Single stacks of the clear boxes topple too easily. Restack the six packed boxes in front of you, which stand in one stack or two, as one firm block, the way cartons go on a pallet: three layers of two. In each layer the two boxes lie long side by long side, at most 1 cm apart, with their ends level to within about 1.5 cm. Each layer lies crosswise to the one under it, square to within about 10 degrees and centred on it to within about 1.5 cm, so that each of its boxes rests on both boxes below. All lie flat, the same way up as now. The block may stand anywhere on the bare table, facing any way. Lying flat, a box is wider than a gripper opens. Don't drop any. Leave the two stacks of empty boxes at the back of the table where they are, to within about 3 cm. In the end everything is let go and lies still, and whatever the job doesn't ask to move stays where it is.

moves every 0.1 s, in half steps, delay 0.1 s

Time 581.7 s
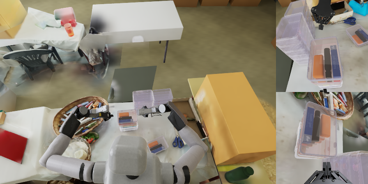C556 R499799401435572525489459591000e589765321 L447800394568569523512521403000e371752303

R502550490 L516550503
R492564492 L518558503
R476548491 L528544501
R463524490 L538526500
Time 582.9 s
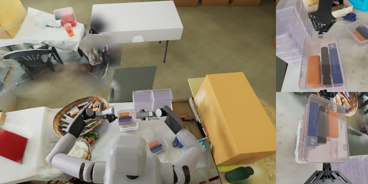C556 R494811400436572527492459591000e587769319 L454811396568570521509521403000e375758307

R479496485 L522492493502504494500
R479496485 L522492493500504494500
R479496485 L520492493
R479496485 L520492493
R479496485 L522492493
R479496485 L522492493
R487482483498494504500 L530478491502502496500
R495468482498494504500 L537466486
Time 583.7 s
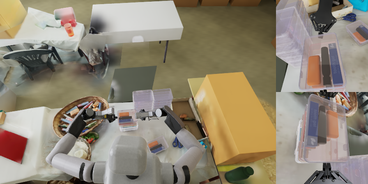C556 R495811400437572527492459591000e587769319 L454811396568570521510521403000e375758307

R523464475500492504500 L563462473502500494500
R543468468502488504500 L584466464502498494500
R570482459500486504500 L614478447502498494500
R590492454500486504500 L631486440502496494500
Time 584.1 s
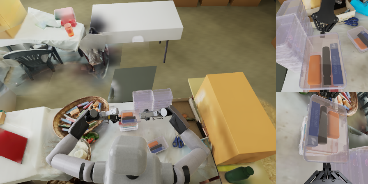C556 R504806397435572524488459590000e593765315 L463807392567570526515521403000e376759307

R602498453498486502500 L645488429500496494500
R602498453498486502500 L647486427500496494500
R594500458500488502500 L639486433502498492500e567574511
R584504460498488502500 L629490436502498492500e572574509
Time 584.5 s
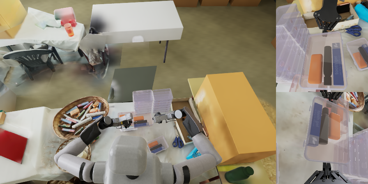C556 R527806389434572519480459589000e604759304 L487807382563571532523522405000e383769309

R557526469498488504500 L602510447500498492500
R533544478498490504500 L578526458500500492500
R505576484498488504500 L551562472500496492500
R490602490498486504500 L535590478500494492500
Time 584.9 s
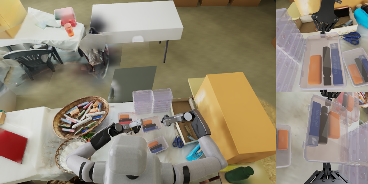C556 R542813386433573515474459587000e607756300 L502813375563569535528523407000e393780307

R476618491496486506500e463544532 L525610479498492496500
R474622493496486506500e456546538 L523612481498490496500
R474602493498486506500 L525594483498492494500
R472582495498488506500 L523576485500494494500
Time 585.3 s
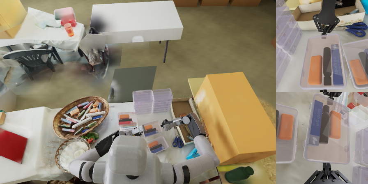C556 R543839386432573508467460585000e600764306 L504839373560570540536522409000e398786299

R472554497498492506500 L522546491502498494500
R472534497498494506500 L522526491
R474512497500494506500 L522502497502500494500e517512487
R474500495502496504500 L522490497502500494500e516510489
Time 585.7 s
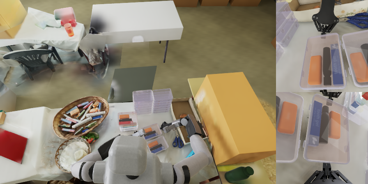C556 R543848386432573506465460585000e595768310 L504848372559570541537522410000e401788297

R474494495502496504500 L522484499500500492500
R474494491500494506500 L520484499502502494500
R476496491500494506500 L520482499502502494500
R474496493500496506500 L520482501502502494500
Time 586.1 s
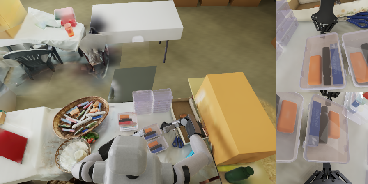C556 R543848386432573506465460584000e594769310 L504849371558570541538522410000e402789295

R474496493500496506500 L520482501502502494500
R474496493500496506500 L520482501502502494500
R476502491500494504500 L522488497502500494500
R475506487500494504500 L522494493502500494500
R477512483500492506500 L523498485502498494500
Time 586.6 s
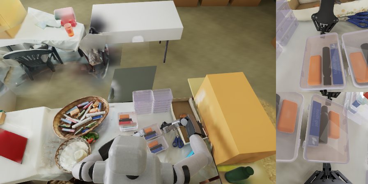C556 R543849386432573506464460584000e594769310 L504850371558570542538521410000e402789294

R479516479498490506500 L525500483502496494500
R479514481498492504500 L527496483502498494500
R477506485500492504500 L525490487502498494500
R477502487500494504500 L524486493502500494500
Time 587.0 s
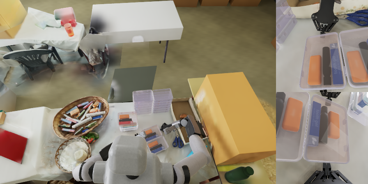C556 R543851384432573504462460583000e593770311 L505852368557570543541522411000e404790292

R475500489500494504500 L522484497502502494500
R476500491500496504500 L522482499502502494500
R476500491500496504500 L522482499502502494500
R475498489498496506500 L520482499502502494500
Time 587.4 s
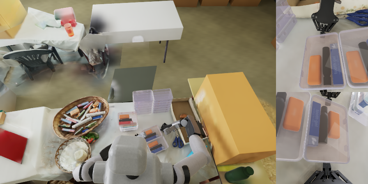C556 R543852384432573504461460583000e593770311 L506852368557570544542522412000e404790292

R475498489498494506500 L520482499502502494500
R475500489500494504500 L520482499504502494500
R476498491500496504500 L520482499504502494500
R475498489500496504500 L520482499502502494500
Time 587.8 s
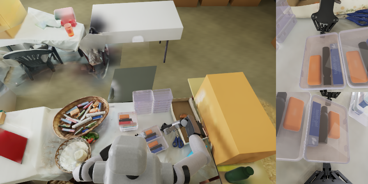C556 R543852384432573503461460583000e593770311 L506852368557570544541522412000e404790292

R475498489500496504500 L520482499502502494500
R475498489498496506500 L520482499502502494500
R475498489498494506500 L520482499502502494500
R476498491500494504500 L520482499502502494500
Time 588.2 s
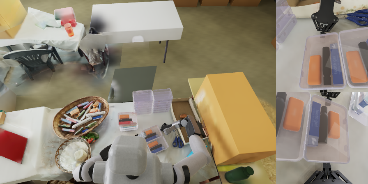C556 R543852384432573504462460583000e593770311 L506852368557570544542522412000e404790291

R476498491500496504500 L520482499502502494500
R476498491500496504500 L520482499502502494500
R475498489500496506500 L520482499502502494500
R475498489500496506500 L520482499502502494500
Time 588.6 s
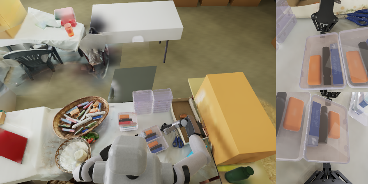C556 R543852384432573504461460583000e593770311 L506852368557570544541522412000e404790291

R475498489500496504500 L520482499502502494500
R475498489500494504500 L520482499502502494500
R475498489500494504500 L520482499502502494500
R475498489498496506500 L520482499502502494500
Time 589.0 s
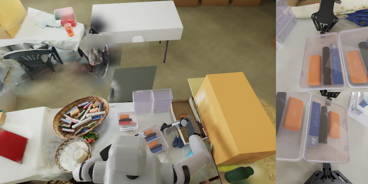C556 R543852384432573504461460583000e593770311 L506852368557570544541522412000e404790291

R486498497498498504500 L510490496500500496500
R496498502500498502500 L500498492
R515494511 L483494485
R531490517 L465490482
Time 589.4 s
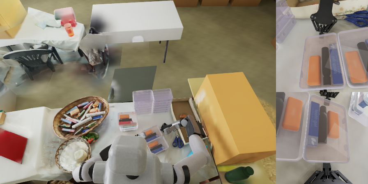C556 R544852384431572503461460583000e593769311 L506852366558569543541521411000e403790291

R521468515502504504500 L464470492502502506500
R500448508504506506500 L474450505504504510500
R482422503508506510500 L471416521508508510500
R472404503511506512500 L457400530513508513500
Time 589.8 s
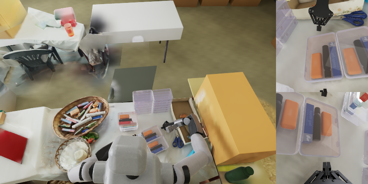C556 R545843387429570506465457583000e595767310 L500845365556571543538524411000e396786291

R460392508513506513500 L444384541517510515500
R452386510515506515500 L440378541517512515500
R446392511515506513500 L428382547519510515500
R444400511515506511500 L428390547519508513500e449440520
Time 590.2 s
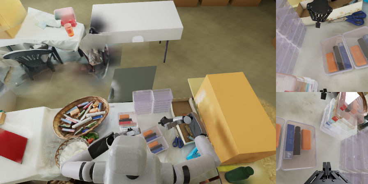C556 R536822389423561516474446580000e602762304 L489822371552572545528536411000e386777297

R423428520515506513500 L406424554517508515500e444434501
R405456528515506513500 L391452561517508515500
R389482527513504513500 L377478568517506515500
R383492529513504511500 L373494568517504513500
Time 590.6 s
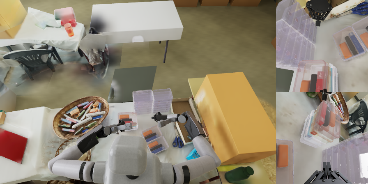C556 R520809395419552527484436575000e601763303 L471808382549571550517548414000e375763298

R397502525510504510500 L384506555515502513500
R413500520510502510500e453546516 L402510547511502512500
R443502513508502508500e462536510 L433510531506502508500
R460502510504502506500 L451508522504500506500
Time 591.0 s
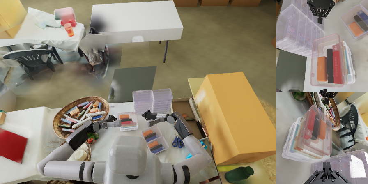C556 R502809401417545534490429570000e593771307 L451808393546569555511557419000e368752294

R484504505 L476504509
R494500500 L488502505
hold
hold
